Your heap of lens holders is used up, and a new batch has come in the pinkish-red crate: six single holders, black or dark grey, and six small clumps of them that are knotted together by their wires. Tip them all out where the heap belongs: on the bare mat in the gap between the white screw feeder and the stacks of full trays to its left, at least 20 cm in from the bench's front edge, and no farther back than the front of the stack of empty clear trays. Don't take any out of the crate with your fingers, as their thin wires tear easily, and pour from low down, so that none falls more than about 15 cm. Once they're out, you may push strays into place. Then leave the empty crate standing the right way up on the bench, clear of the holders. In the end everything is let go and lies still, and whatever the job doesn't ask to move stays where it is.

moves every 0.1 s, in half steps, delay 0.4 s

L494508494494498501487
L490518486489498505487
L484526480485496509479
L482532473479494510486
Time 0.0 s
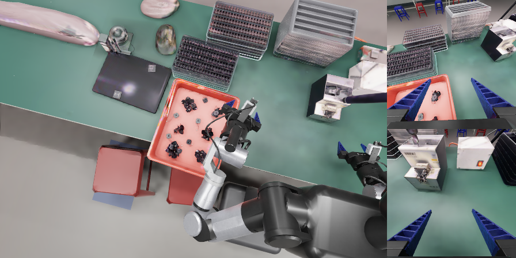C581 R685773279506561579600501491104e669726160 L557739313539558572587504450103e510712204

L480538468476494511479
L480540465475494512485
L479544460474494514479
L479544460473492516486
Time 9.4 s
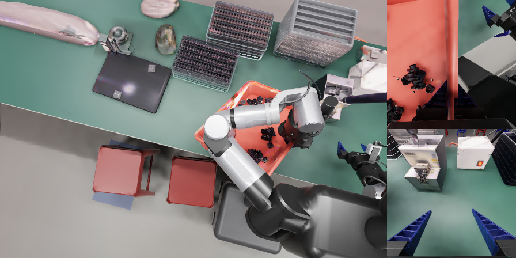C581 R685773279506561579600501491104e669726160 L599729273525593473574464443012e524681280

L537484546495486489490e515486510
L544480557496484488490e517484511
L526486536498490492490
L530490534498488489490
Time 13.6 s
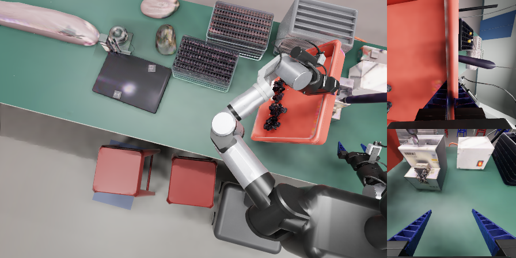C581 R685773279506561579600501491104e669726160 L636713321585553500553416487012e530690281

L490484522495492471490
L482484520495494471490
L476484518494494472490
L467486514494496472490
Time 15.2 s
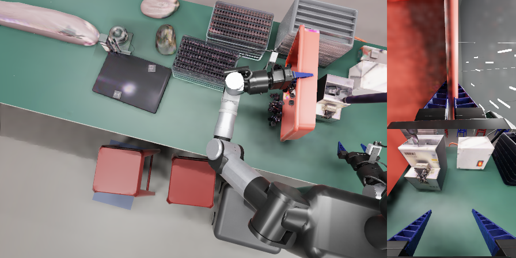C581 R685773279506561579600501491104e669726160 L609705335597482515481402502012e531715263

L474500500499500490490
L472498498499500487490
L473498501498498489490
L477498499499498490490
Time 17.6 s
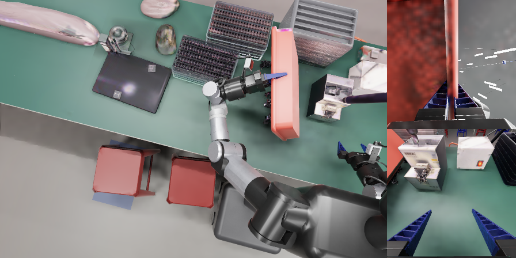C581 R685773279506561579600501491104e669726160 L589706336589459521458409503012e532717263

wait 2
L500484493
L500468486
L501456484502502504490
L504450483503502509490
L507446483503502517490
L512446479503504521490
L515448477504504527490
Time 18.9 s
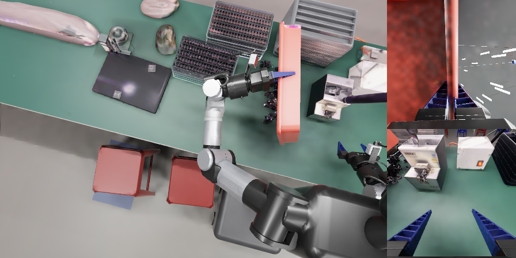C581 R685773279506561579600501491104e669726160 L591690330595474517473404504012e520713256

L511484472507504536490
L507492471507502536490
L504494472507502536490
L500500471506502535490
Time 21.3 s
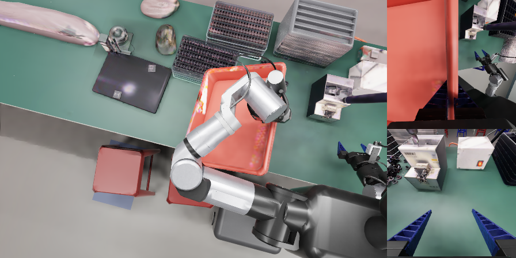C581 R685773279506561579600501491104e669726160 L572707291540592502590461481012e497658251

L472546491505500515490
L466556494506500516490
L469554489503500514490
L472556491503500514490
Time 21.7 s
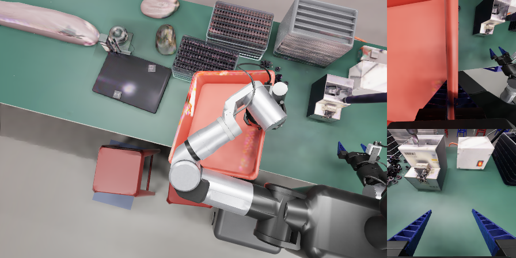C581 R685773279506561579600501491104e669726160 L566714288531595503594471480012e496660249

L470564495505500515490
L471568490503500514490
L483542493502500508490
L484544495503500507490
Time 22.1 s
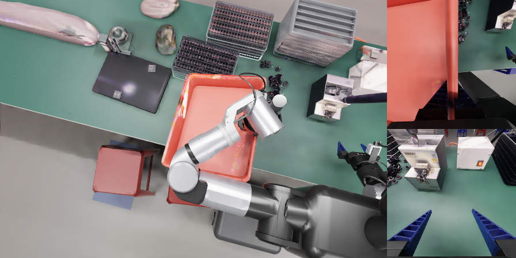C581 R685773279506561579600501491104e669726160 L560725286520598505596481479012e495664247

L478560500508500510490
L475572491507500512490e498504492
L484544495503500507490e499498497
L484544495503502507490
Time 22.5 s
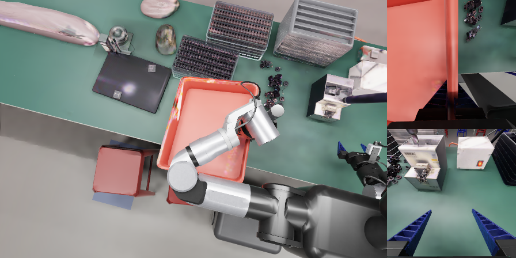C581 R685773279506561579600501491104e669726160 L556736284512599508597489479012e494666246

L480560501508502510490
L480570494506502509490
L489544495504502505490
L487544498507502504490
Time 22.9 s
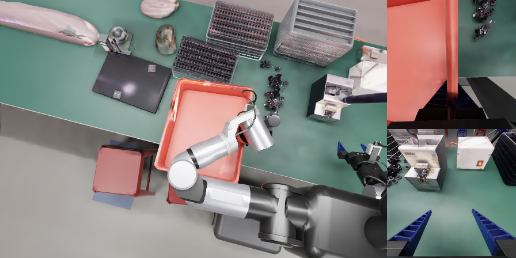C581 R685773279506561579600501491104e669726160 L552747283506599511598496478012e494668244

L482560502510504507490
L482568491507502507490
L483568493508502505490
L482570498509504504490
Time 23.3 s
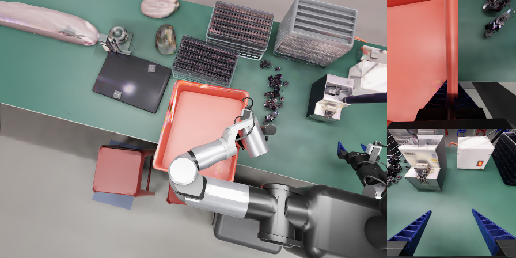C581 R685773279506561579600501491104e669726160 L549758283502599516597502477012e494673243

L483556496507504504490
L486548500505504503490
L489542505505506503490
L488538504505504503490
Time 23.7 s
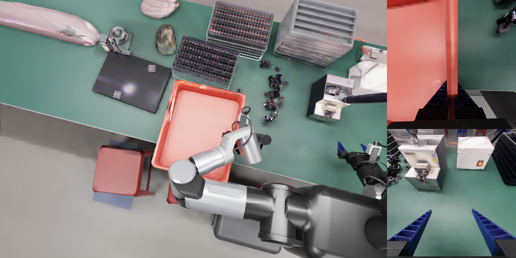C581 R685773279506561579600501491104e669726160 L546771282499597523596507475012e494681239

L491524503
L491520506502504501490
L493520510
L493518510503504502490e505520492
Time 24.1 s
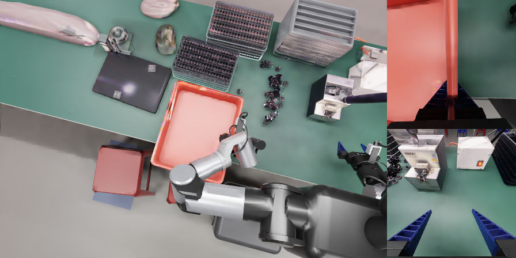C581 R685773279506561579600501491104e669726160 L544781282498596527595510472012e495688235

L495514511e505518492
L495508508
L493508507
L497510505
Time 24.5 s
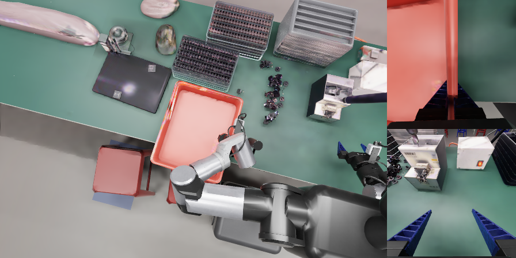C581 R685773279506561579600501491104e669726160 L544785282498596527595510470012e495690234

L497512505
L498512503
L498508503
L498504503
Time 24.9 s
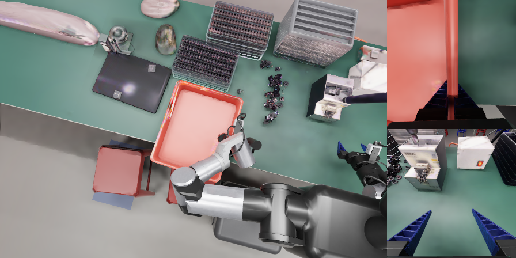C581 R685773279506561579600501491104e669726160 L543787283498596528595511469012e496692233

L498504503
L498504503
L498502503
hold
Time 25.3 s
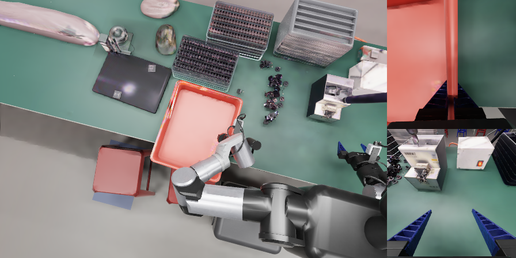C581 R685773279506561579600501491104e669726160 L543788283498596528594511469012e496693233

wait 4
L502500501500500500527
L500500500500500500527
L500500500500500500520
L499502497
hold
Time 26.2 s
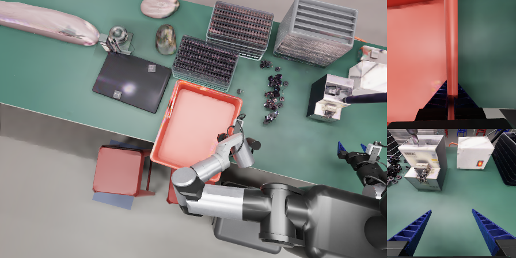C581 R685773279506561579600501491104e669726160 L543788284498596528594511469014e496693233

hold
hold
hold
hold
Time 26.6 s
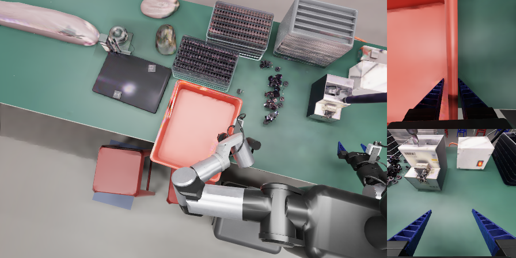C581 R685773279506561579600501491104e669726160 L543788284498596529594511469037e496693233

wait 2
L503476502
L508452505
L516426520
L520414528
L522420543502508501500
L523434549501514503500
L521454559500522507500e517504550
L519468565499530509500e524514551
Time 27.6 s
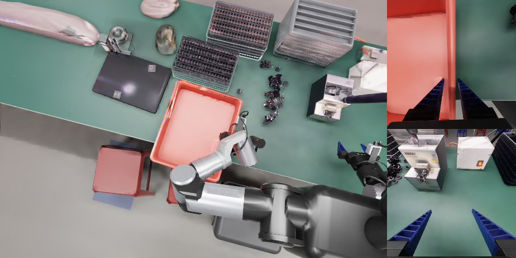C581 R685773279506561579600501491104e669726160 L545776285498596527595511469037e495688238

L520482568497532508494
L517490573496532509494
L515494572496532509489
L514496574496532509492
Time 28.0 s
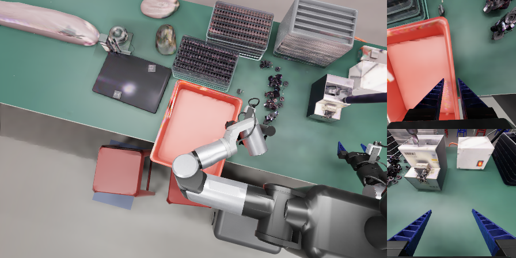C581 R685773279506561579600501491104e669726160 L550766296498597526588514454037e498686248

L510498571495532508489
L508498568495530508492
L506498567496530509489
L508498565496532509492
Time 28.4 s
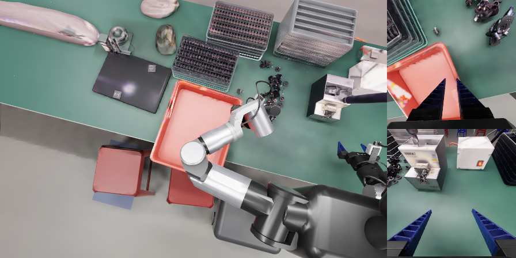C581 R685773279506561579600501491104e669726160 L553765310498597523572517433025e505689258

L504500563496530509492
L501500556495530508495
L501504553495530508500
L501506556496530509500
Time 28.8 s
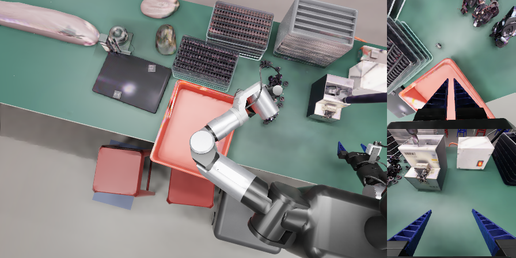C581 R685773279506561579600501491104e669726160 L555765323497598520552519416011e513691267

L500510550496532509500
L499508545495532508500
L497508537495528508500
L501506532497522508500
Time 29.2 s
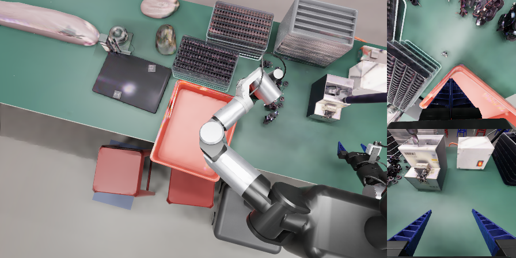C581 R685773279506561579600501491104e669726160 L556766334495598517529518406004e520691274

L500504526498518506500
L500504522497520505500
L499504516497518505500
L501504513498514503500
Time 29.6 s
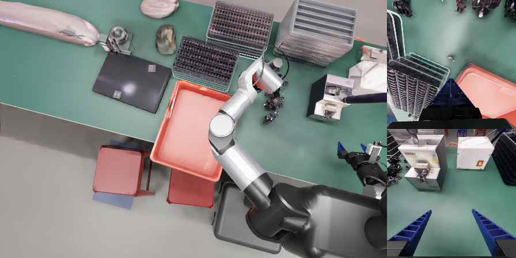C581 R685773279506561579600501491104e669726160 L555769342492599515507515401004e528691279

L501504513499514502500
L500500507499508502500
L501502506499508502500
L500504507499512504500e506484509
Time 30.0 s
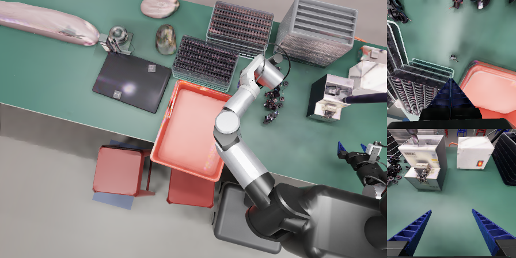C581 R685773279506561579600501491104e669726160 L555770345491599513494513401004e531691281

L500506507499514504500e508482510
L495500508499510504500
L498498503
hold
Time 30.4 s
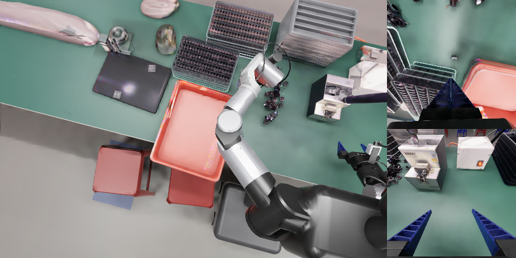C581 R685773279506561579600501491104e669726160 L556771346490599513486512402004e533691282

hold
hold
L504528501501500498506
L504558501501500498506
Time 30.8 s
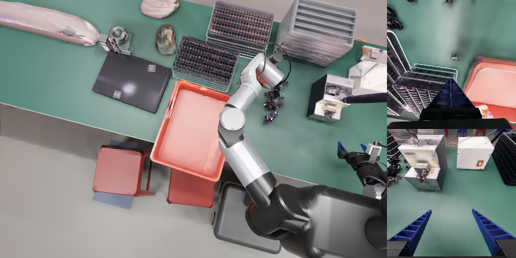C581 R685773279506561579600501491104e669726160 L555771347489598513481511402004e534689283

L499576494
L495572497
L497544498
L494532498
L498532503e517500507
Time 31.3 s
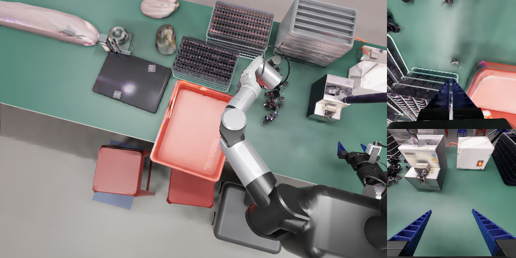C581 R685773279506561579600501491104e669726160 L556781348490598514481512403008e536693282

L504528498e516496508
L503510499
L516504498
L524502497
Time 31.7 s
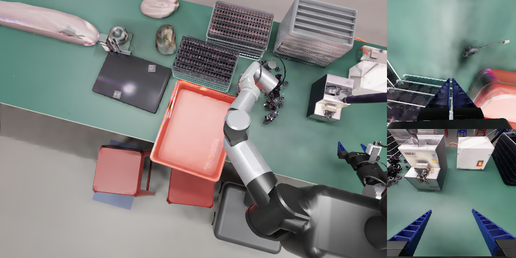C581 R685773279506561579600501491104e669726160 L557790347491599513481511402008e540696282

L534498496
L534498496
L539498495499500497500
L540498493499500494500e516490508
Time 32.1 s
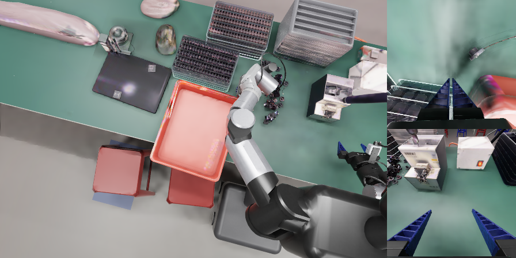C581 R685773279506561579600501491104e669726160 L559791346490599514481512402008e542696283

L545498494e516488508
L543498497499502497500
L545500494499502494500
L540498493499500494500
